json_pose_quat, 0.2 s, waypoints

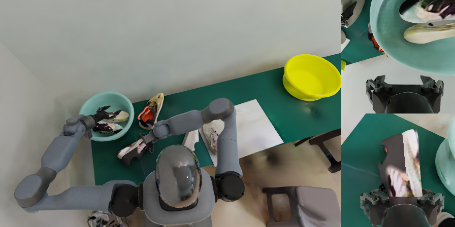R 352 191 55, 1 49 -87, 86 44 25, 102. L 556 328 237, 66 -57 -49, 53 81 -23, 93. Camera -89 23 1331, 46 -3 -89, -9 -100 -2
{"right": {"position": [0.352, 0.191, 0.055], "rotation": [0.121, -0.481, -0.840, -0.220], "gripper": 0.102}, "left": {"position": [0.556, 0.328, 0.237], "rotation": [0.443, 0.191, 0.843, -0.238], "gripper": 0.093}}

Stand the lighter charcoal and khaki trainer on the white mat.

{"right": {"position": [0.352, 0.194, 0.048], "rotation": [0.119, -0.480, -0.841, -0.222], "gripper": 0.103}, "left": {"rotation": [0.444, 0.190, 0.843, -0.237]}}
